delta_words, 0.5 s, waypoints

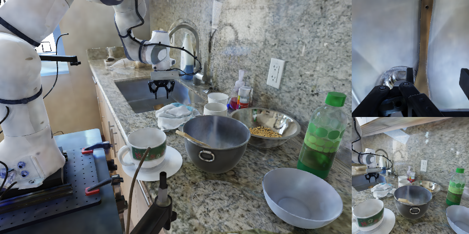R -77 459 1160, -2 99 14, -99 0 -15, 56. Camera 631, 0 45 89, 100 0 0

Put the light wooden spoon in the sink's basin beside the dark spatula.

R right 14 up 117 near 91 tipnear 8 cw 11 tipleft 4 close 1
